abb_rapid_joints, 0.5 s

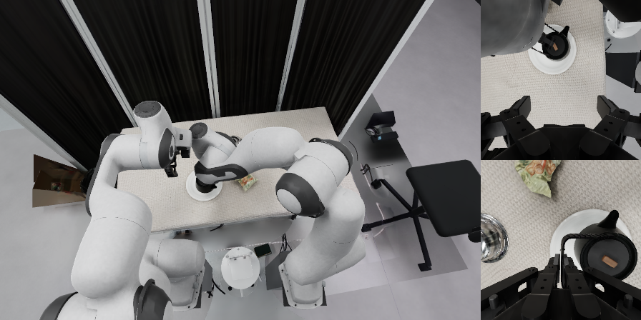R joints 20 17 24 -123 -21 139 133, 424 137 130, 10 -5 -99, -87 48 -11, 4. L joints 0 -41 1 -153 -1 113 45, 337 250 315, 3 -2 -100, -100 -2 -3, 85. Camera -108 32 1157, 48 -2 -88, -1 -100 2
T_ROB_R: MoveAbsJ [20.1,17.4,24.1,-123.2,-20.7,139.5,133.1], vmax, fine, tool0;
T_ROB_R: g_MoveTo 3.7;
T_ROB_L: MoveAbsJ [-0.1,-41.2,0.6,-152.7,-0.8,113.2,44.6], vmax, fine, tool0;
T_ROB_L: g_MoveTo 85.0;

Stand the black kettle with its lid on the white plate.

T_ROB_R: MoveAbsJ [22.3,21.1,22.1,-120.6,-24.6,139.7,137.1], vmax, fine, tool0;
T_ROB_R: g_MoveTo 0.1;
